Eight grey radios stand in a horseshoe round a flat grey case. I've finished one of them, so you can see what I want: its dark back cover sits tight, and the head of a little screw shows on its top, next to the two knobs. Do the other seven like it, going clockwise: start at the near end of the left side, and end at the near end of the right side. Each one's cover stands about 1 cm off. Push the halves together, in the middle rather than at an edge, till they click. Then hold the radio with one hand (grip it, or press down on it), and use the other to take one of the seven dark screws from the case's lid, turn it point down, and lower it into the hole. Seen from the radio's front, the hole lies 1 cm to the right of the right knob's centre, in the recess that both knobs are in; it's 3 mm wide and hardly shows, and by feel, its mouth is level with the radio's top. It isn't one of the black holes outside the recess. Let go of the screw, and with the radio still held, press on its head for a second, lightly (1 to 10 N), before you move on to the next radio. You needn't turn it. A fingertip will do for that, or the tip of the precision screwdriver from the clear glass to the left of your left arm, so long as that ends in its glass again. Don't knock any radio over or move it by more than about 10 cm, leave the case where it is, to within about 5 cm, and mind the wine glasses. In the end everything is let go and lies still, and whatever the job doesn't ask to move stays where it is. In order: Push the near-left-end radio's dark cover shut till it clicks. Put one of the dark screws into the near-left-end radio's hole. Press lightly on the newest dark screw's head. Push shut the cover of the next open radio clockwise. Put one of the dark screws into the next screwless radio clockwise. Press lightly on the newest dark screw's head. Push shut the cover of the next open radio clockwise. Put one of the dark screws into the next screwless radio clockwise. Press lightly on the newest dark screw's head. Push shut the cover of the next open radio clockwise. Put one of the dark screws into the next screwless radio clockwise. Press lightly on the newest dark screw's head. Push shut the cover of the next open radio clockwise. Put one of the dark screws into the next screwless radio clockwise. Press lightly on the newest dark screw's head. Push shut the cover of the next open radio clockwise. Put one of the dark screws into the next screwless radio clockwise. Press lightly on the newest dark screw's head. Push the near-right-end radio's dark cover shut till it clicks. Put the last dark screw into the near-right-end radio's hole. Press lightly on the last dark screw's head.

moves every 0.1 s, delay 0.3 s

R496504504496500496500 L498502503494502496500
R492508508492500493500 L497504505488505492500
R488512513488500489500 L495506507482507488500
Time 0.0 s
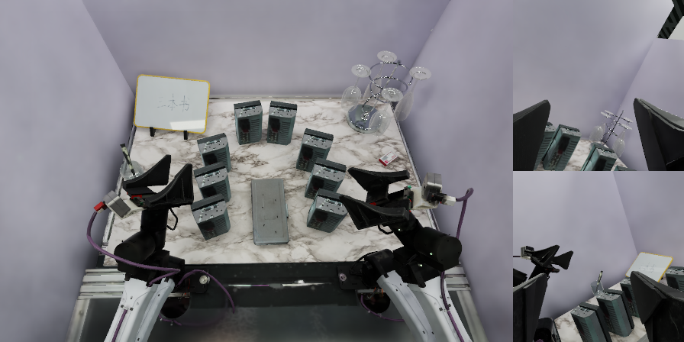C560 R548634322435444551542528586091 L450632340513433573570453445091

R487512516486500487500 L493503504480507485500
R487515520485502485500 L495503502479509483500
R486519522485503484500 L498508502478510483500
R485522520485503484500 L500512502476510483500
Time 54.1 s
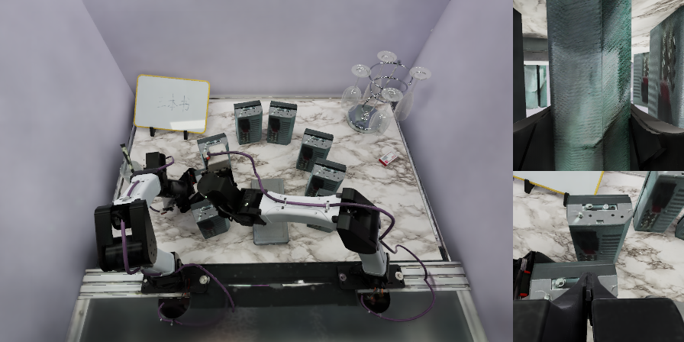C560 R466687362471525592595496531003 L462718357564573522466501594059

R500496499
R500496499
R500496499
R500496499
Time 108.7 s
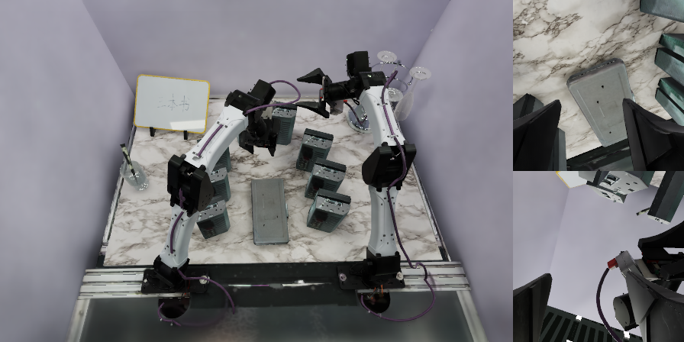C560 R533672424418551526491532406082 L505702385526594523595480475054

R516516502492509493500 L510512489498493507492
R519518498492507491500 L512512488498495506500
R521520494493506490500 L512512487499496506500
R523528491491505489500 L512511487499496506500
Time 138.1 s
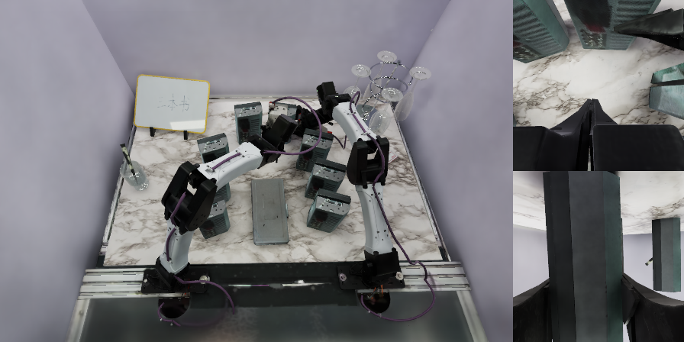C560 R526715426432572512482499402059 L512705404508558581599502489003

L530427530525504489500
L529431526522504488500
L529434526522504488500
L528444530518504491500
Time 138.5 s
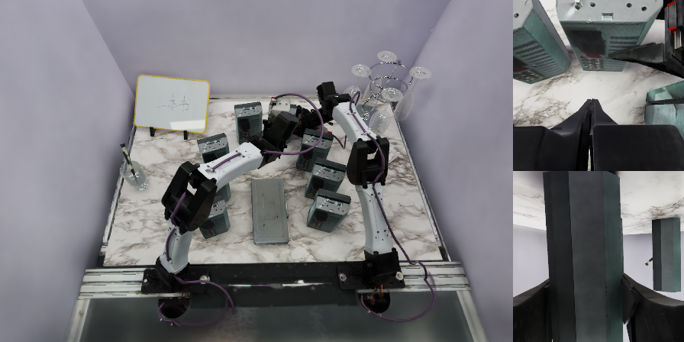C560 R526715426432572512482499402059 L513699409509548587599503489003

L528449539517503493500
L528451540516503493500
L522463540514503494500
L516472537513502494500
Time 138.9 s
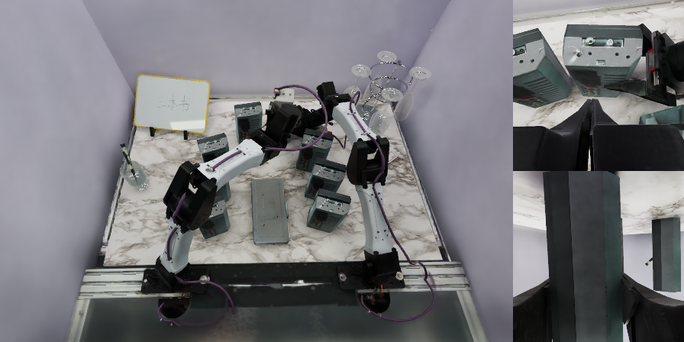C560 R526715426432572512482499402059 L517688415509536593599503489003

L514475539512502494500
L512476536512501494500
L514474526511503493500
L515472516510504492500
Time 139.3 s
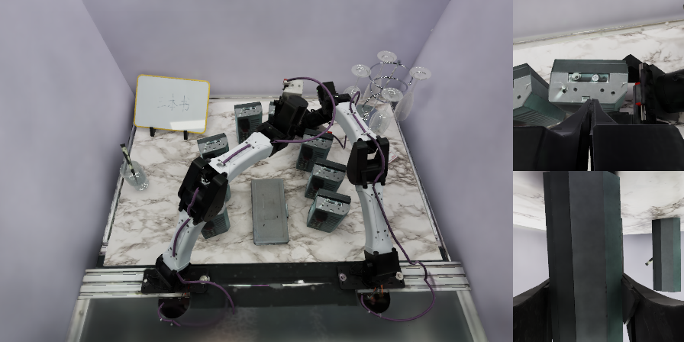C560 R526715426432572512482499402059 L521686425508530595599506490003

L516474510509505492500
L517477509508505492500
L518479508507505493500
L519481507507505493500
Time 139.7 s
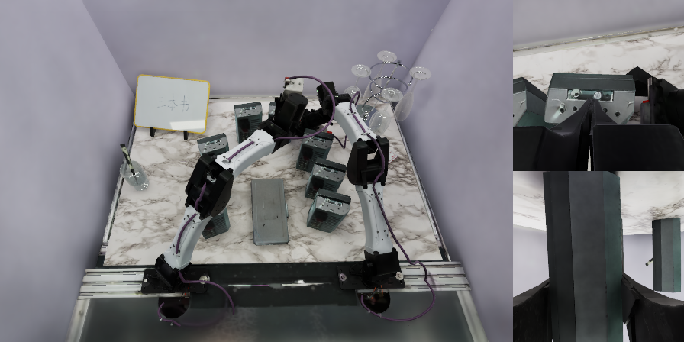C560 R526715426432572512482499402059 L521689430506529596599508492003

L519483507506506493500
L518485506505506493500
L517486506505506494500
L518487506505506494500
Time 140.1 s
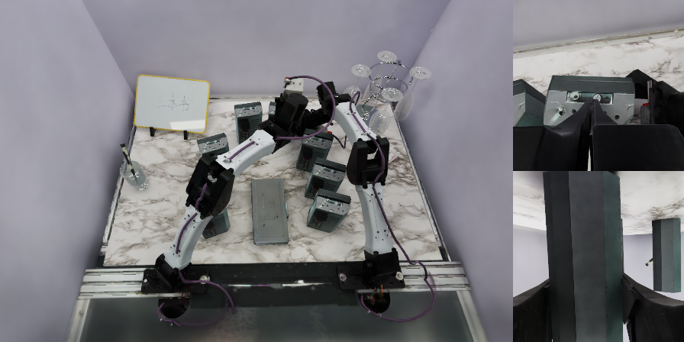C560 R526715426432572512482499402059 L522689431505527596599508492003

L518487506505506494500
L518488506504506494500
L518488505504506494500
L518488505504506494500
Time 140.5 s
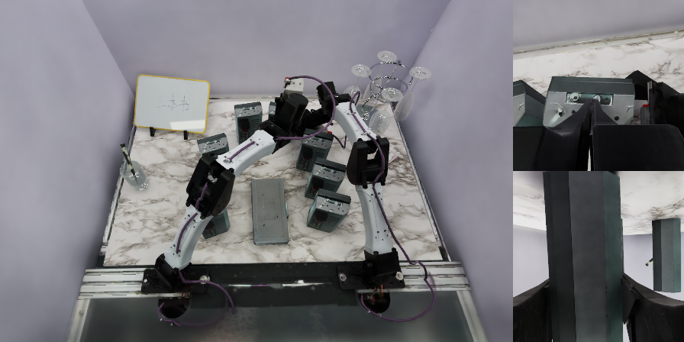C560 R526715426432572512482499402059 L522689431505527596599508493003

L517488504504506494500
L517488504504506494500
L516488503503506494500
L514488502503505495500
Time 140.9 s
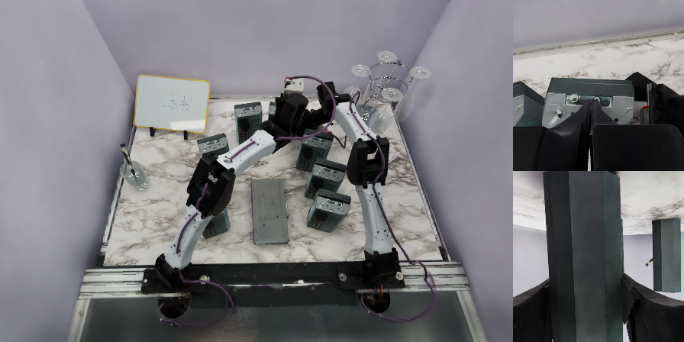C560 R526715426432572512482499402059 L522689432505526596599508493003

L510488501503504496500
L506489500503502497500
L503489500502501498500
L501490500
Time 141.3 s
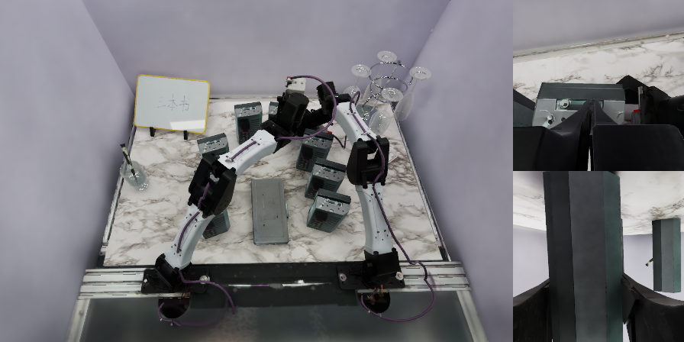C560 R526715426432572512482499402059 L525689432509525596599505489003

L500492499
L499493500
L499495499
L499495500
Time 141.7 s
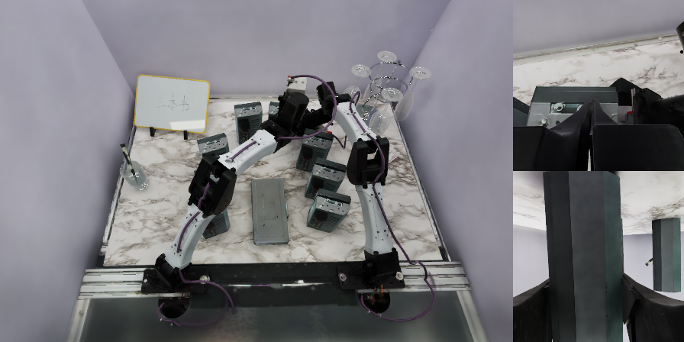C560 R526715426432572512482499402059 L526687433512524596599504487003

L498496500
L498496500
L498498499
L498499500
L498498499
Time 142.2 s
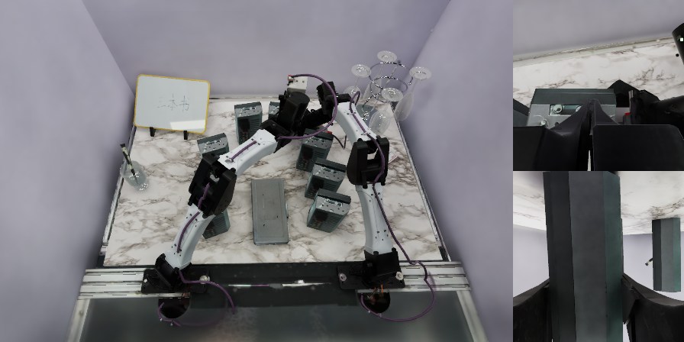C560 R526715426432572512482499402059 L527686433512524596599503487003

L498499499
L498499499
L498499499
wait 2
L497500501
L495501502
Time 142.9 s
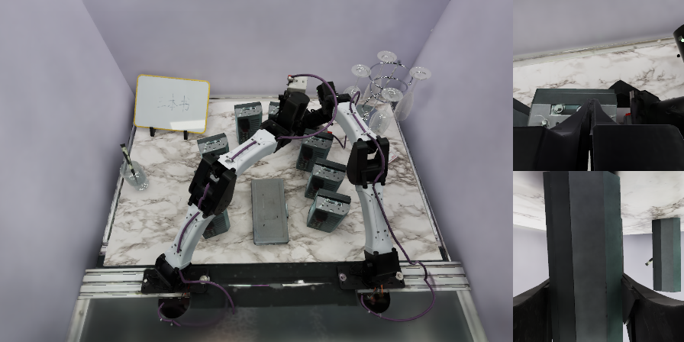C560 R526715426432572512482499402059 L527686433511524597599504488003

L495502502
L495504501
L496505501
L496505502
L496502502
L496502502
L496503502
L496503502
L497502502
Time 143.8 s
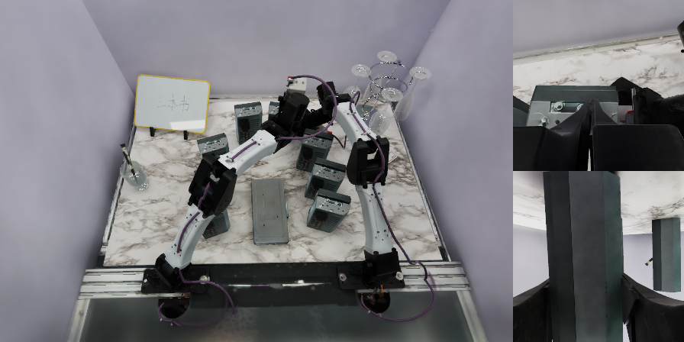C560 R526715426432572512482499402059 L526688432511524596599504488003

L497503502
L497504502
L497505502
L497505502
